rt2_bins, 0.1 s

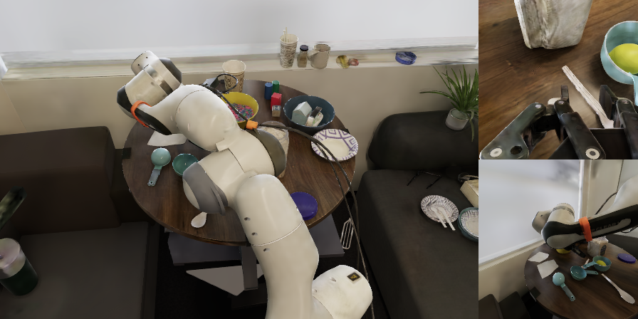R 574 177 70, -31 -62 -72, -91 42 3, 40. Camera -306 171 897, 70 -4 -71, -6 -100 0

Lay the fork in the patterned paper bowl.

0 128 128 128 128 128 128 141
